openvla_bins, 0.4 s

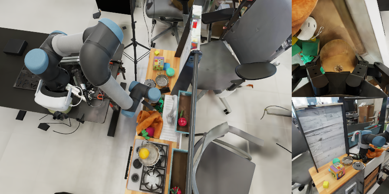R 55 27 1202, 2 16 99, -79 -61 11, 64. Camera 1190, 0 -36 -93

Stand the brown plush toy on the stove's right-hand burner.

115 133 68 128 131 135 72
